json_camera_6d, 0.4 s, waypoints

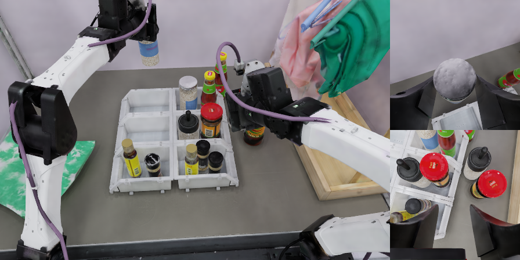R 123 -35 780, -24 -21 95, 95 -24 19, 55. L -147 -312 884, 27 -56 78, 96 21 -18, 60. Camera 765, 0 -65 -76
{"right": {"position": [0.123, -0.035, 0.780], "rotation": [-0.188, -0.948, -0.256, 0.953, -0.240, 0.187], "gripper": 0.055}, "left": {"position": [-0.147, -0.312, 0.884], "rotation": [0.065, -0.800, -0.596, 0.960, 0.213, -0.181], "gripper": 0.060}}

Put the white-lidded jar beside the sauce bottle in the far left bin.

{"right": {"position": [0.168, -0.081, 0.806], "rotation": [-0.049, -0.932, -0.358, 0.995, -0.074, 0.059], "gripper": 0.057}, "left": {"position": [-0.172, -0.266, 0.845], "rotation": [0.066, -0.805, -0.590, 0.967, 0.198, -0.163], "gripper": 0.019}}
